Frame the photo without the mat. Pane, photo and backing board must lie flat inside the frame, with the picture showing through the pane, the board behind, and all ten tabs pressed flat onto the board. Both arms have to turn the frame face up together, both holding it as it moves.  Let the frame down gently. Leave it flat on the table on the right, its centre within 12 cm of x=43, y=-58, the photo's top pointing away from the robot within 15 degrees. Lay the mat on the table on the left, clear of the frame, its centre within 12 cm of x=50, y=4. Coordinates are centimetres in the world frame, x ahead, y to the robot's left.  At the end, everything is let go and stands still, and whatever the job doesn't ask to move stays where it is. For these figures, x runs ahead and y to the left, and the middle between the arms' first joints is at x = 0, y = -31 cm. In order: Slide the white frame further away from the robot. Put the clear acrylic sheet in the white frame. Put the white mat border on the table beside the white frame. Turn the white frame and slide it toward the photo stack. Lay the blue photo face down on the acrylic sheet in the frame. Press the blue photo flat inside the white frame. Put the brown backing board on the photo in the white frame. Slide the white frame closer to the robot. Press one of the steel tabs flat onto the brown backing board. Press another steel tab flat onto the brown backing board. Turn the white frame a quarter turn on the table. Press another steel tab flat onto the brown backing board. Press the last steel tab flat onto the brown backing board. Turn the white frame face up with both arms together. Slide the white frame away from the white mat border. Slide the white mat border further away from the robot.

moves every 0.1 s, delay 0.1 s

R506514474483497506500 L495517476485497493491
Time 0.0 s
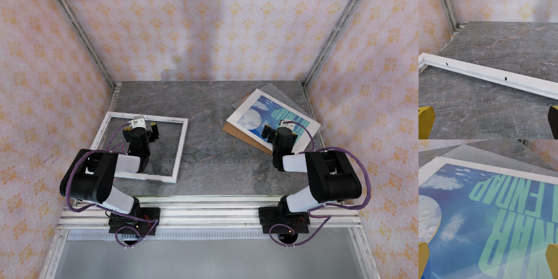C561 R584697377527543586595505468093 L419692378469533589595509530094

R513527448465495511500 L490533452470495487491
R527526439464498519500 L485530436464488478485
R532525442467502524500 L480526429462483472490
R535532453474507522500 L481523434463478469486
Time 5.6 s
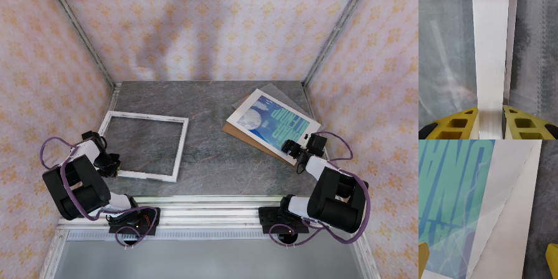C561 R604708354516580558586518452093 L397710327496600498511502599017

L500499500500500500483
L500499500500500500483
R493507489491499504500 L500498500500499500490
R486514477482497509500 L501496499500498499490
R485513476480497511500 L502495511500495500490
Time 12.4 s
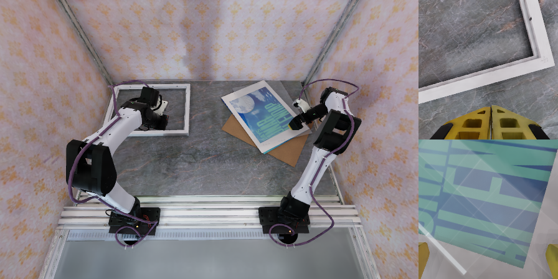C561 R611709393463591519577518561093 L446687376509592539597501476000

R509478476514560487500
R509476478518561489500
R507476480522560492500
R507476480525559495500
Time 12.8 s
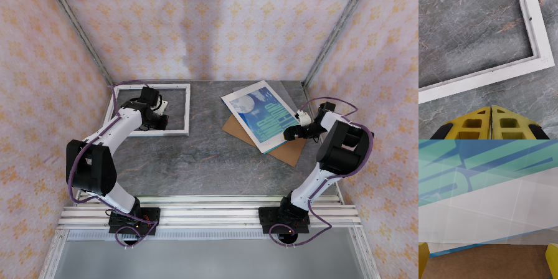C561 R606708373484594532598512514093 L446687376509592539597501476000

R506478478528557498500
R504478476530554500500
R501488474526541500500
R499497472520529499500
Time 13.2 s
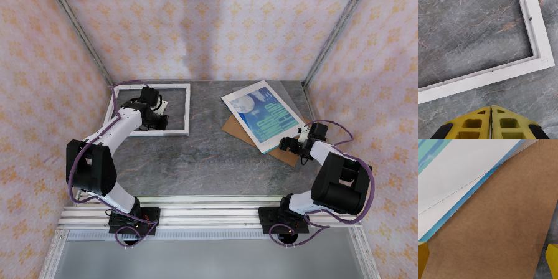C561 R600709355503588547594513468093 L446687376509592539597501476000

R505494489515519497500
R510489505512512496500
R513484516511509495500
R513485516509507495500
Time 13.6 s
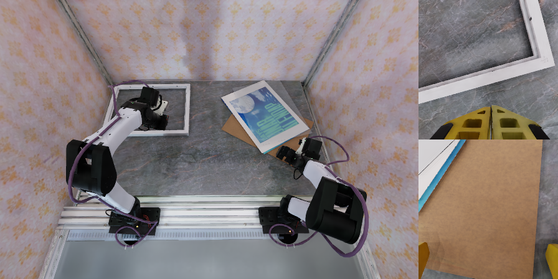C561 R597711347509585552588518455093 L446687376509592539597501476000

R512486514508506495500
R511486514508505495500
R510487513507504495500
R508489511506503496500
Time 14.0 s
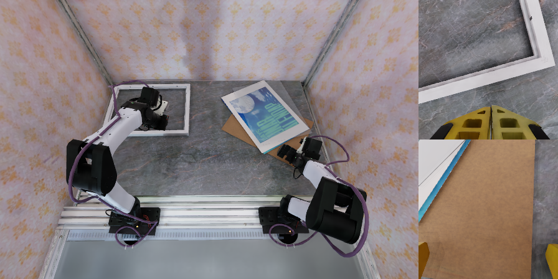C561 R599710348513583554586518452093 L446687376509592539597501476000

R505492508504501498500
R503494505503500499500
R501496503
R501497502
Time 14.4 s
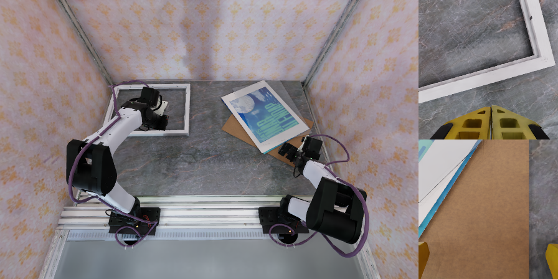C561 R600709350516580557586518451093 L446687376509592539597501476000

R501498501
hold
R499498501
R499498501
R499499501
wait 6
R499504497501500499500
R498507495503500499500
R498515495
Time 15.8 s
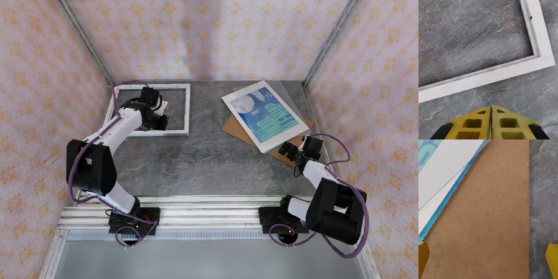C561 R600708351516579559586518452093 L446687376509592539597501476000

R497523494501501499500
R496521494499500500500
R496518493497500501500
R497511494
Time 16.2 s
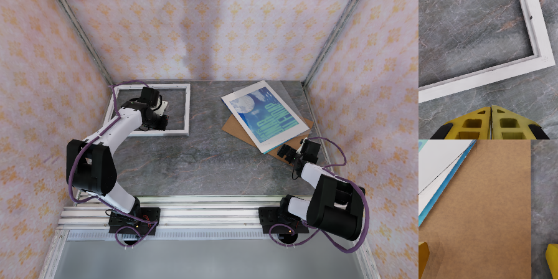C561 R600711350517579560586518452093 L446687376509592539597501476000

R496512492497501501500
R496512492497501501500
R496512492497501501500
R496512492497501501500
R497512492497501501500
R497511492497501501500
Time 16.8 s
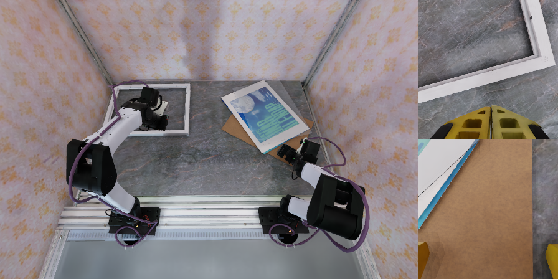C561 R600711350517578560586518453093 L446687376509592539597501476000

R497511492497501502500
R497510491496501502500
R497510491495501502500
R497510490495501503500
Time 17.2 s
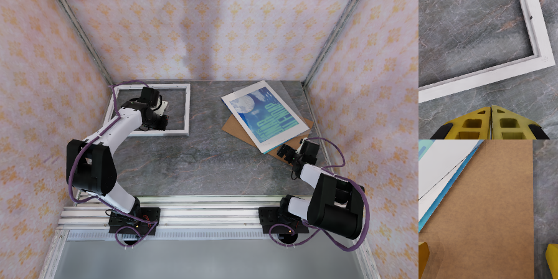C561 R600711351518577562587518453093 L446687376509592539597501476000

R497510491495501503500
R497510491495501503500
R495512494496503503500
R493515497497506503500
R488515494496509503500
R483513492496512504500
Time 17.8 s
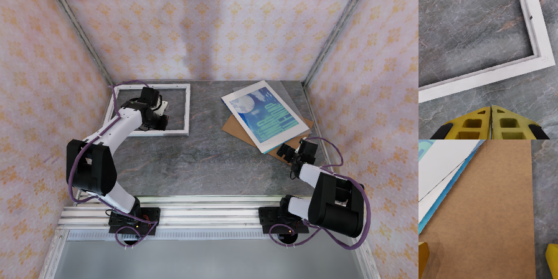C561 R600712352521576562585516451093 L446687376509592539597501476000

R474513488495514506500
R466515485494515508500
R461514485494515508500
R459514484494515509500
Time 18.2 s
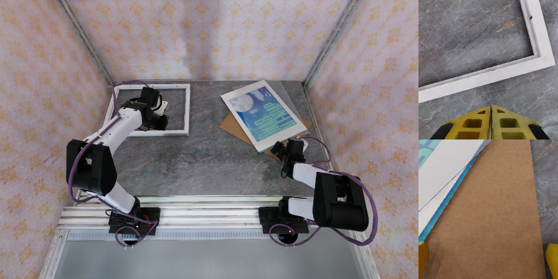C561 R593712353529574561581515443093 L446687376509592539597501476000

R460512487493514509500
R460510489492513509500
R462510492492509509500
R464508495494506509500
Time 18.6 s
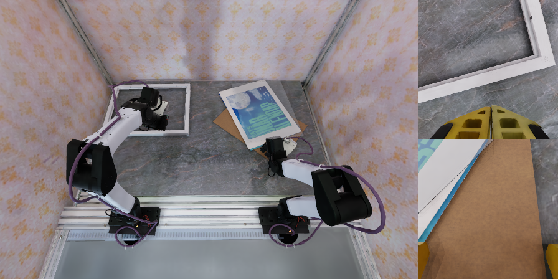C561 R581712354535574558575515435093 L446687376509592539597501476000

R475510491492503508500
R482512488490499508500
R490497481489496507500
R495482475487494506500
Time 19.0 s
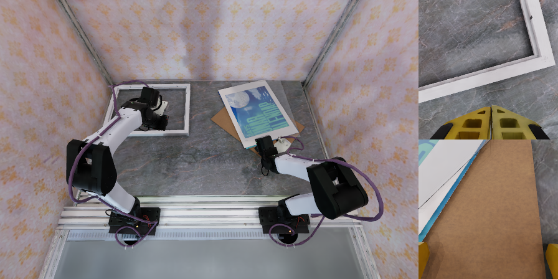C561 R576712354537575555573514433093 L446687376509592539597501476000

R502478485481487503500
R510475504479481498500
R518478524475470496500
R521483528470459496500
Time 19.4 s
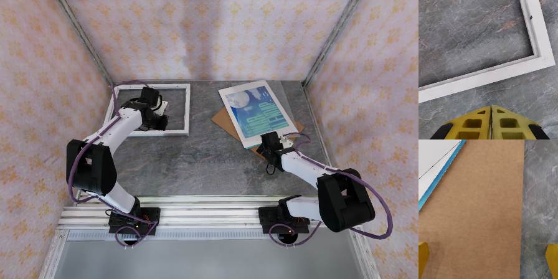C561 R578709350529586542578505438093 L446687376509592539597501476000

R524488529469451499500
R523489529472446503500
R523489529478443509500
R522488528482441513500
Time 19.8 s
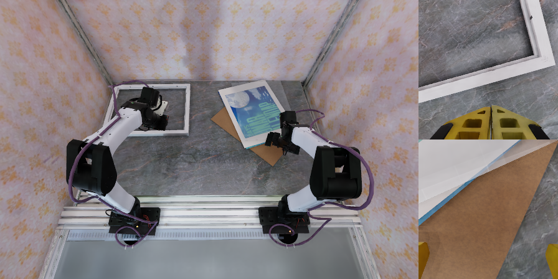C561 R588707360516596523595492470093 L446687376509592539597501476000

R522487528490440517500
R521486528495440519500
R521485527502441521500
R520484528508442523500
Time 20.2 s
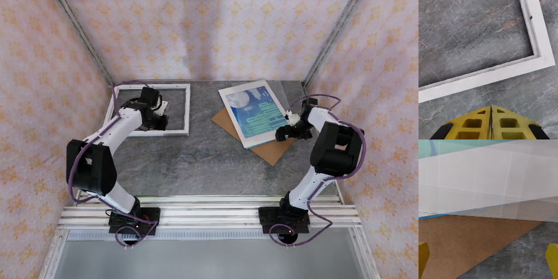C561 R599707371493599512598505518093 L446687376509592539597501476000

R522486528513446523500
R523487528517450522500
R527495529516464516500
R530502530514478511500
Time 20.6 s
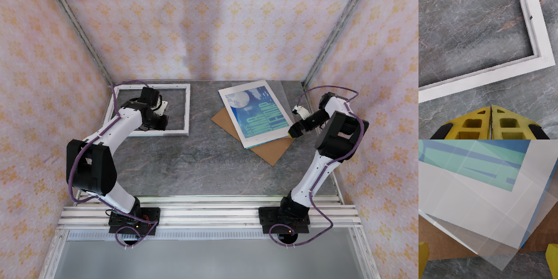C561 R612708382470595512578517560093 L446687376509592539597501476000

R517499518509487508500
R505493508506492506500
R496487500504494505500
R496484502504496504500
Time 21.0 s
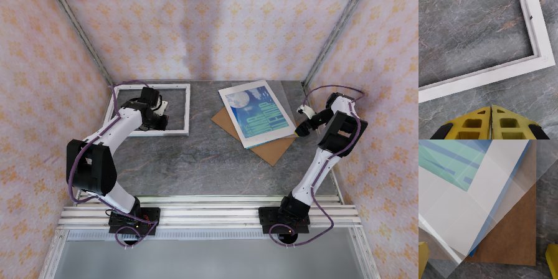C561 R618712388463592514569517570093 L446687376509592539597501476000

R498484503504497503500
R498485503504497503500
R499487502503498502500
R500492500
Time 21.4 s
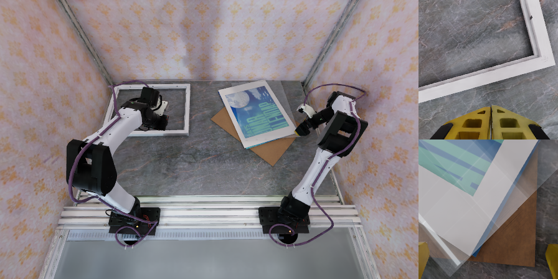C561 R617710388461591515567517572093 L446687376509592539597501476000

R501495499
R502496500
R502497501
R502497501
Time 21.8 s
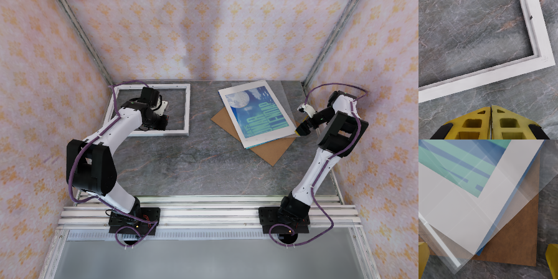C561 R617709388459590515566518573093 L446687376509592539597501476000

R501498501
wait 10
R503506502496496494500
R506512503491492489500
R505518505493493490500
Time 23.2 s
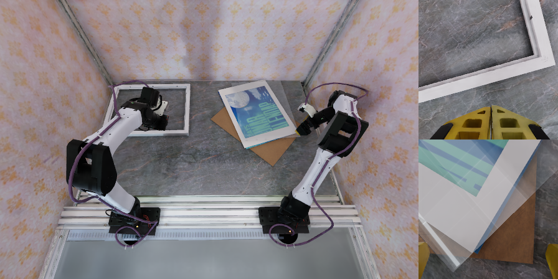C561 R620706389464592516567514573093 L446687376509592539597501476000

R498532502493495495500
R492537493492496500500
R494534492493497501500
R495531495495498500500
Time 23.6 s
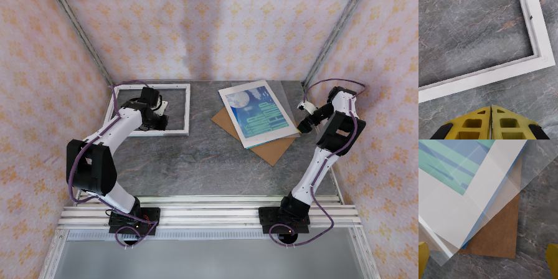C561 R620707390467593513566513574093 L446687376509592539597501476000

R494531496497499499500
R490529491498502499500
R488522487500506498500
R500500500500500500500
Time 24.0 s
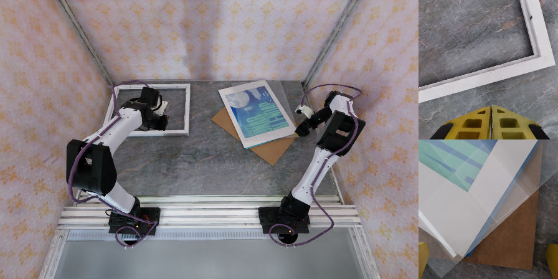C561 R618712388466593512566514574093 L446687376509592539597501476000

R500500500500500500500
R506502507
R497513496496499502500
R496516494495499502500
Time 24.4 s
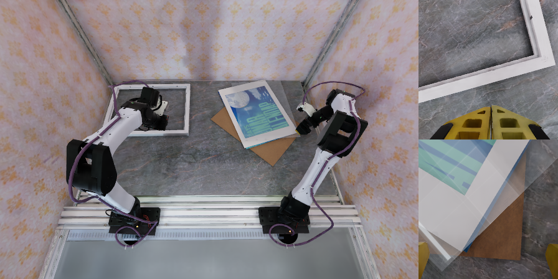C561 R619708390469593517567509574093 L446687376509592539597501476000

R495516494495499502500
R492517491493497506500
R488519488491496509500
R489520491492495509500
R491518495493495509500
